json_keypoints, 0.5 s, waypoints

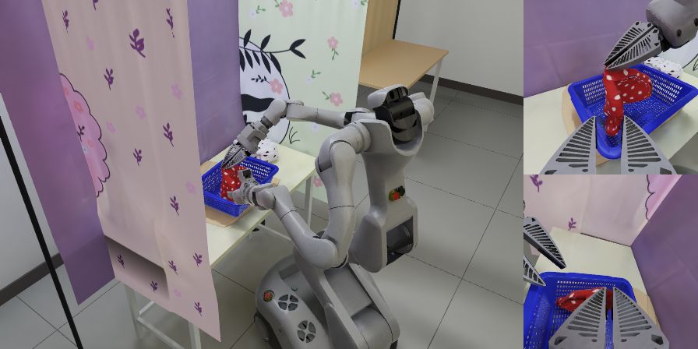R 414 277 210, 10 77 -62, 89 20 40, 8. L 297 305 158, 84 -16 -52, -19 -98 0, 44. Base. Camera -993 1107 1282, 67 -48 -56, -59 -81 0
{"right": {"points": [402.0, 184.0, 285.1, 401.8, 274.1, 204.6, 427.0, 279.7, 215.8]}, "left": {"points": [196.9, 324.4, 221.1, 291.0, 273.5, 158.0, 303.4, 336.1, 158.3]}, "base": [0.0, 0.0, 0.000]}

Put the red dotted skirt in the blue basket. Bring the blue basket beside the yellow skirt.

{"right": {"points": [410.5, 168.7, 242.3, 409.0, 257.9, 161.4, 427.0, 262.6, 168.8]}, "left": {"points": [202.2, 322.7, 219.4, 305.5, 291.4, 156.6, 303.5, 360.7, 156.9]}}
